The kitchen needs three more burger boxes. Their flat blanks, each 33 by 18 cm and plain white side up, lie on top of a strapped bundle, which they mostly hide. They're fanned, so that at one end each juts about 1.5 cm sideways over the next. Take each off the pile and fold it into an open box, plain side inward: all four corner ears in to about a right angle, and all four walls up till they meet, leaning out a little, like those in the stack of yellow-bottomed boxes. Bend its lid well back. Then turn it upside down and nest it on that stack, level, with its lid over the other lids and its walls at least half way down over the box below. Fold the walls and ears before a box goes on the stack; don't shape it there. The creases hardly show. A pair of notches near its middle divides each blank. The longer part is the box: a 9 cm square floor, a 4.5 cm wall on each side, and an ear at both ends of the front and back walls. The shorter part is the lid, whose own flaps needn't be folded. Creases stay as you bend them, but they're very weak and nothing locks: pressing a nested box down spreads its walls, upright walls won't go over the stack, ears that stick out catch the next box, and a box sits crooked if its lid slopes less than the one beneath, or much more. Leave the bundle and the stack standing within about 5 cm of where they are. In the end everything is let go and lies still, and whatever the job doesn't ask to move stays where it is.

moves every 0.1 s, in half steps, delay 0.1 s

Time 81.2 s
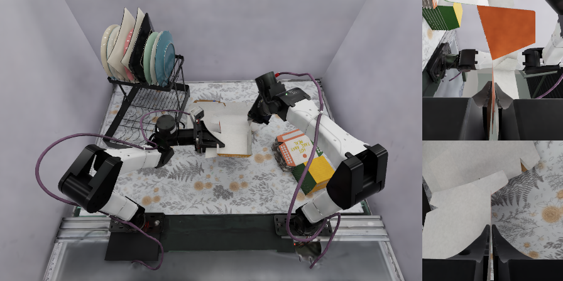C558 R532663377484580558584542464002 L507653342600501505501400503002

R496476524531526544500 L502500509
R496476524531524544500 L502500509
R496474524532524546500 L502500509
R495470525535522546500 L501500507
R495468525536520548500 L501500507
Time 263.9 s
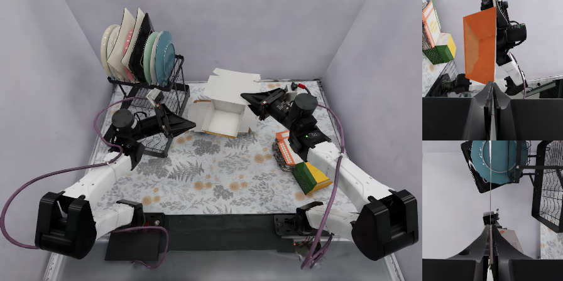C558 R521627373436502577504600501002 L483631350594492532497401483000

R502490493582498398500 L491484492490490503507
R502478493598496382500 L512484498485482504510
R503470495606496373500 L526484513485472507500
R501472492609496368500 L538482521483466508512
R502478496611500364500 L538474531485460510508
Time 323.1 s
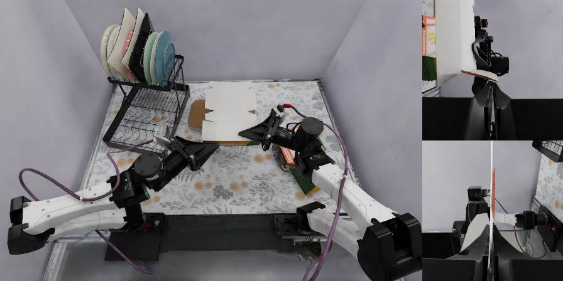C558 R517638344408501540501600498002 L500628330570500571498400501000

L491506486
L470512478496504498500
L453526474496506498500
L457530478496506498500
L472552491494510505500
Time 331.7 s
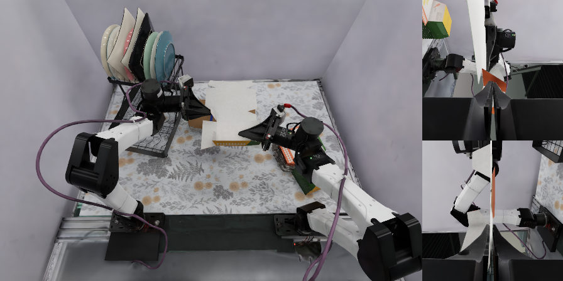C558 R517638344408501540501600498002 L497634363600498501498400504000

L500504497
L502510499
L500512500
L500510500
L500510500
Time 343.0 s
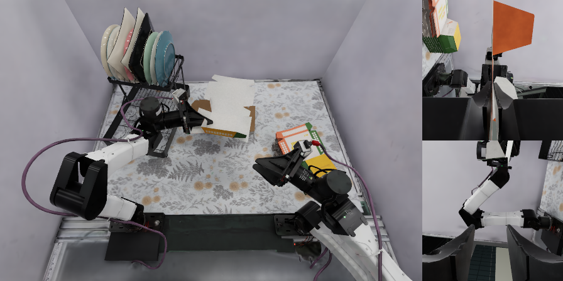C558 R527638319421492561495600506037 L497641357598502521501400505002

R503504549488570492489 L502488493503508500500
R507490553492564493489 L502490496503506500500
R515476557497558497489 L502492499
R526466561503548503489 L502496499
R526464554502536506489
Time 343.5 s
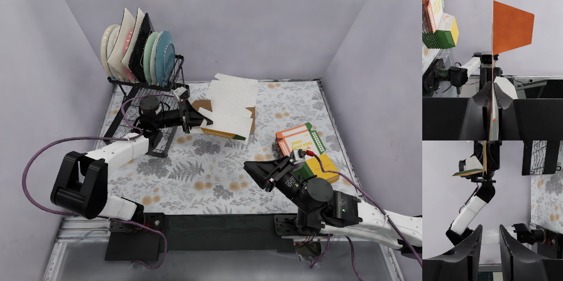C558 R522641320435502576502600499018 L497639356599500517500400503002

R516468539502522506491
R505474532500516503493 L501504502
R499480527500510500495 L501506502
R499484521500508500495 L501506502
R501486517500506503500 L501504502
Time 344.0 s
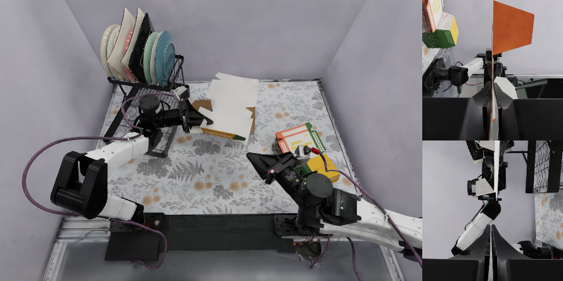C558 R523636326443500582500600500000 L498638356599500516500400502002

R500490510
R499492508
R499494508500502500504
R499494508
R499496506
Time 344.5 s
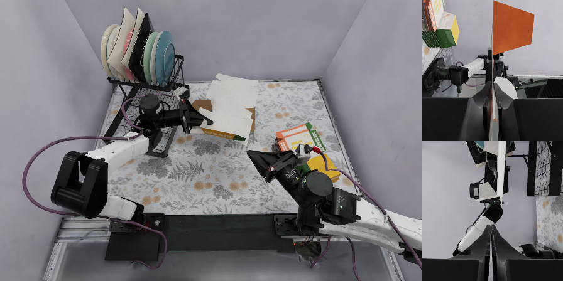C558 R524636327445499583499600500000 L498639356599501516501400503002

R497496503
hold
hold
hold
hold
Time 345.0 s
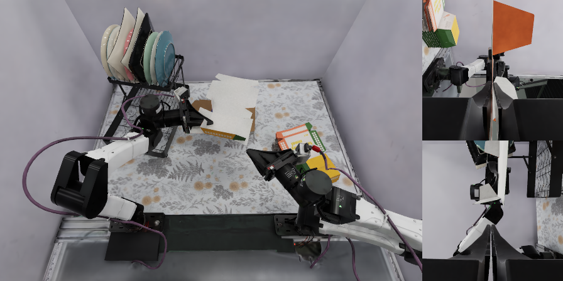C558 R523635327445500584500600500000 L498639356599501516501400503002

hold
R485498507497506503500
R469494512494510502500
R468498521494510502500
R477500526495508504500
R501494533499508508500
R512488534500506510500
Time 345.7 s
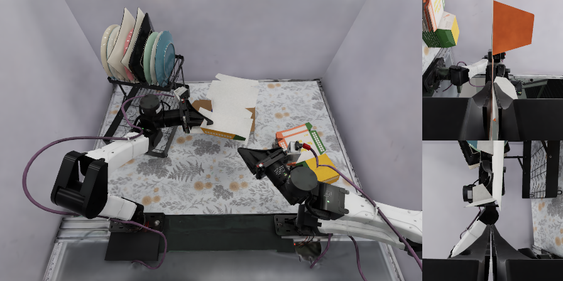C558 R517636330447504585503600498000 L498639356599501516501400503002

R512488531499502508500
R506494526499496506500
R498496523498494504500
R494492521498494504500
R490490516498492504500
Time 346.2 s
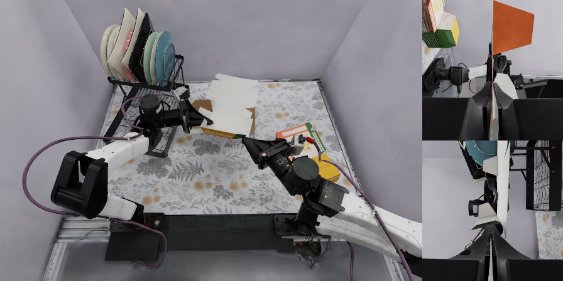C558 R521635337451502587501600498000 L498639356599501516501400503002

R489488514499494506500
R489486509501494504500
R488488504501496504500
R491486502502496506500
R497486503502498506500
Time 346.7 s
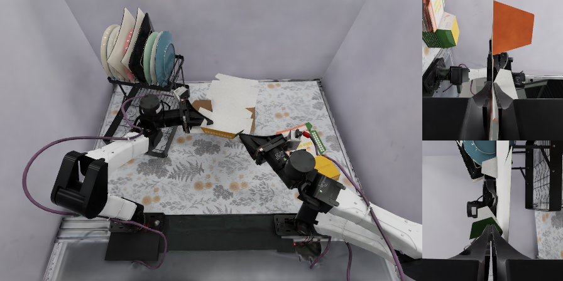C558 R519635340449503586501600497000 L498639356599501516501400503002

R503488495502500506500
R510490484
R526490471501492504500
R538496461500484503500
R555524466498472501500
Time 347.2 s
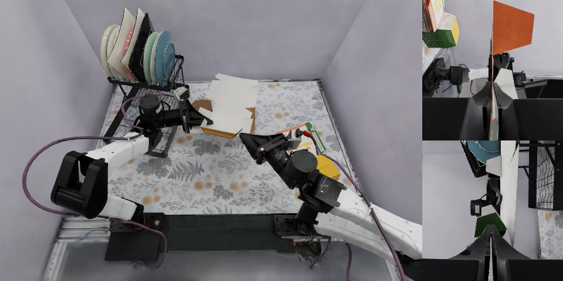C558 R520632339447500585499600499000 L498639356599501516501400503002

R560562475495462497500
R532582482490464490500
R489620483483446485500
R456622477484430490500
R440596492488426494500
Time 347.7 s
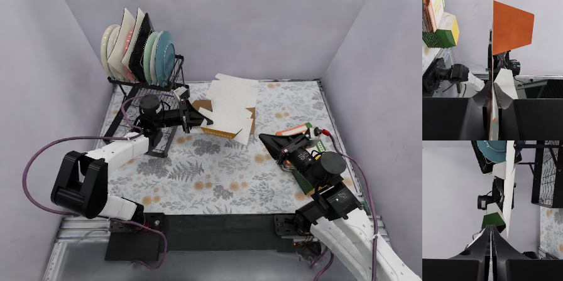C558 R532635339439496579497600502000 L498639356599501516501400503002

R434556504493428498500
R432490489504440505500
R451446478513458507500
R475410472523478510500
R484402474522486508500
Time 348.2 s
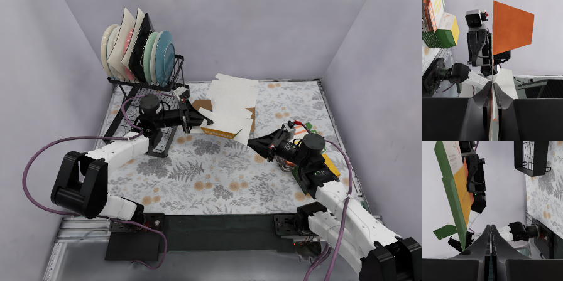C558 R524647343418508557502599489000 L498639356599501516501400503002

R483434483509492505500
R481460489
R477480493494496499500
R479490499492498499500
R483498504492502499500
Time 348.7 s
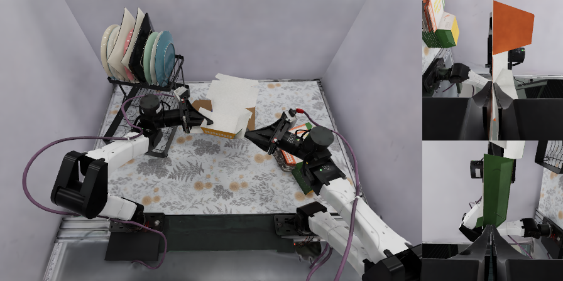C558 R521633341415499552498600500000 L498639356599501516501400503002

R487502506492504499500
R492504506492504499500
R497506505493504501500
R498506504494504499500
R500506503494504499500
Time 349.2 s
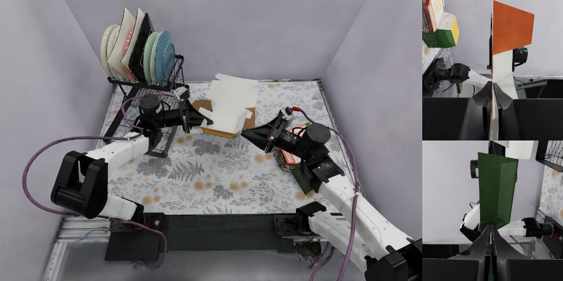C558 R519632341414500552499600499000 L498639356599501516501400503002

R498506501494504499500
R498506501494504499500
R498504501
hold
hold
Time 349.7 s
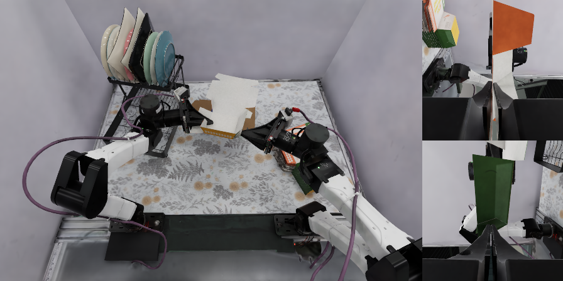C558 R518633342415501553500600497000 L498639356599501516501400503002

R500496497
R500496497
R500494497
R500496497
hold
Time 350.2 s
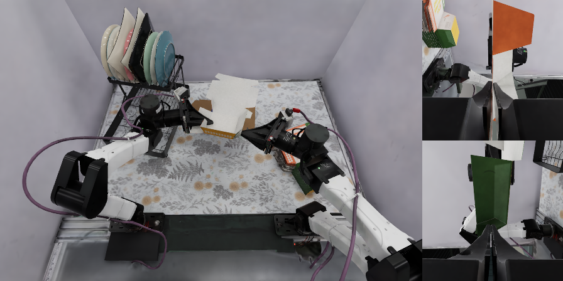C558 R519633342416502554500600496000 L498639356599501516501400503002

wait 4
R496498501
R491494502500500503500
R488492504
R488492507
R492490509
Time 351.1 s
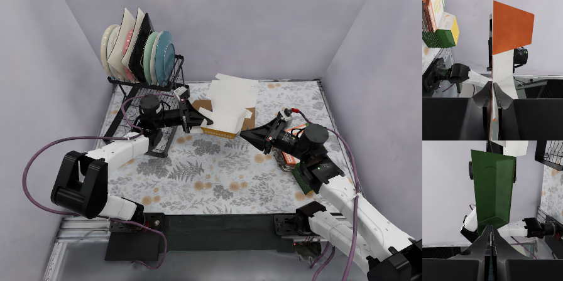C558 R517633341415501552499600496000 L498639356599501516501400503002

R495490509
R496492508
R496494508
R499496508
R499496508
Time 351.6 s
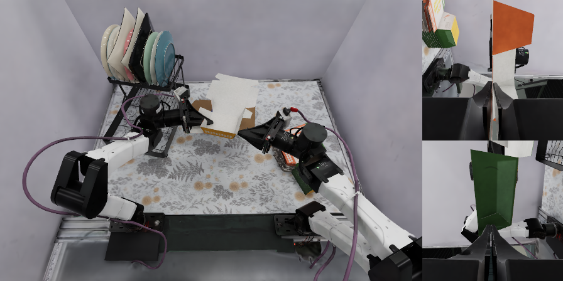C558 R517632341415501553499600495000 L498639356599501516501400503002

R507496502
R513496497
R535498518503496500500
R555502536503488500500
R556508544500486500500
R550518539503474500500
R540528527504464502500
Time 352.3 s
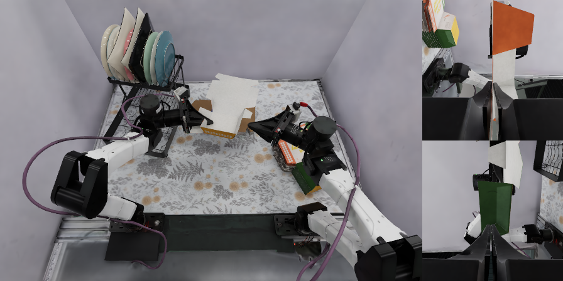C558 R525633349417502555498600494000 L498639356599501516501400503002

R546528525510460502500
R537516514513468503500
R521522514514468501500
R508528517516470500500
R508540529514474501500
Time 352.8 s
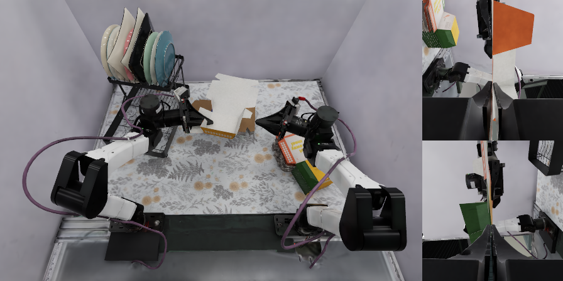C558 R532641358409501542498600491000 L498639356599501516500400503002

R492540535508484501500
R475526530510490500500
R468488518513494500500
R472466513513496500500
R483460508507500499500
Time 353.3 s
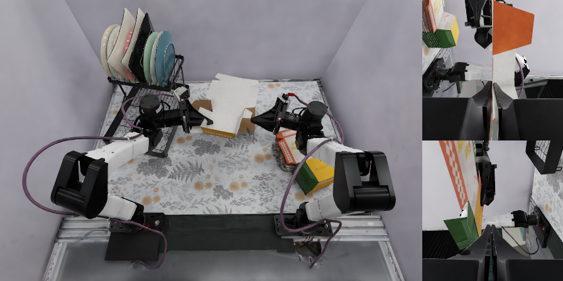C558 R529646364406500533498600493000 L498639356599501516500400503002

R495462507
R497468503
R495470497
R491474495
R489476496
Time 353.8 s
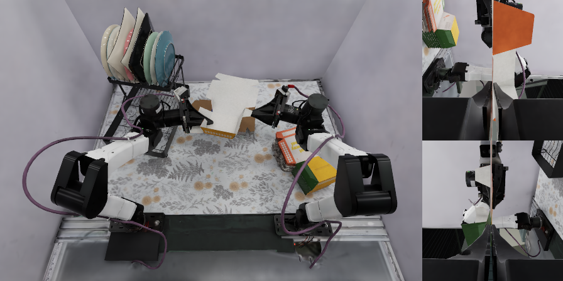C558 R527639365405499533497600497000 L498639356599501516500400503002

R487482497
R486484499
R490492498
R496496498
hold
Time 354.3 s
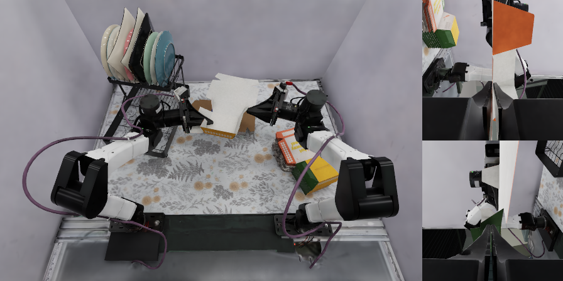C558 R525636365405499532497600496000 L498639356599501516500400503002

hold
hold
hold
hold
hold
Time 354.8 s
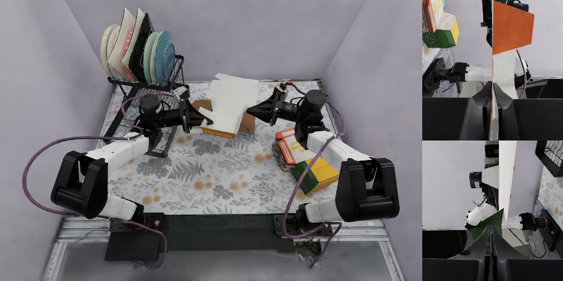C558 R525636365406499533498600495000 L498639356599501516500400503002

hold
hold
hold
hold
hold
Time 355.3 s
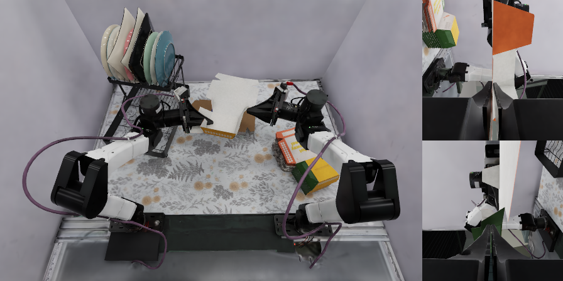C558 R525635365406500533498600495000 L498639356599501516500400503002

R493498503503498500500
R487496506506498498500
R485496507506498498500
R483498508
R489504509
R492508509
R495510509
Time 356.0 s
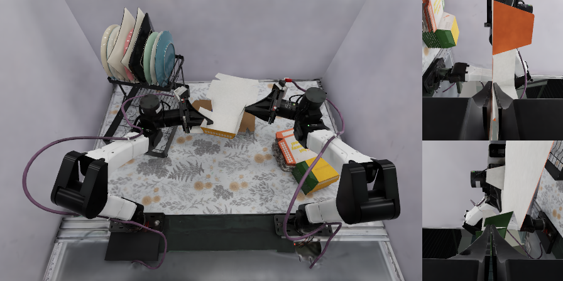C558 R523633365405499533499600500000 L498639356599501516500400503002

R496510508
R496512508
R496512508
R505510503
R514506499
R536500481500498500500
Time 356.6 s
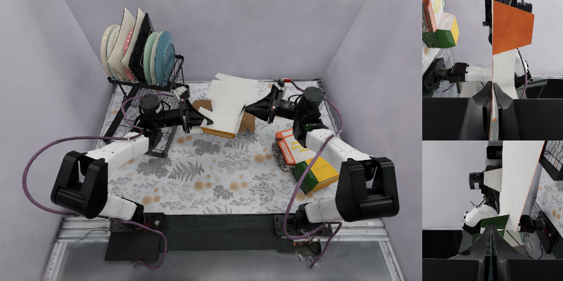C558 R523634366405500533499600498000 L498639356599501516500400503002

R553496470500496500500
R550496467
R547506469498504501516
R540522473491512502516
R533528481490512503514
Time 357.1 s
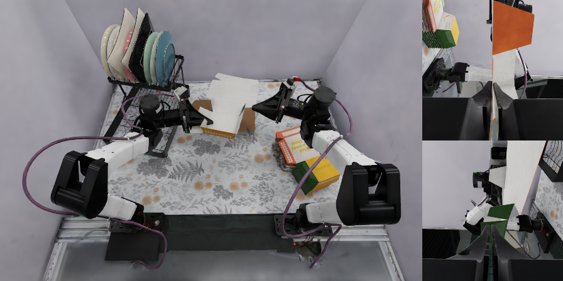C558 R529633365406499535499600501008 L498639356599501516500400503002

R533526494491524502516
R528522500493530503515
R525522503494532502511
R522522508494536502511
R517522515494540502510
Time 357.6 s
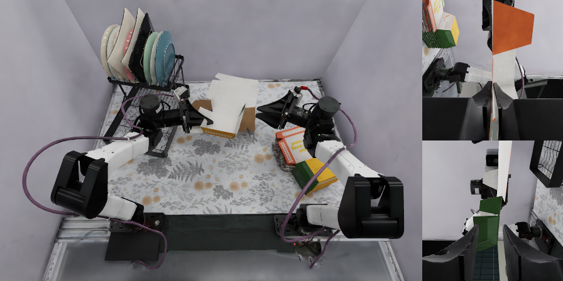C558 R533636364411499546499600499031 L498639356599501516500400503002

R514526517493542501507
R509528518493542501507
R505526516494542499507
R507526512494532499505
R510524510494522499500
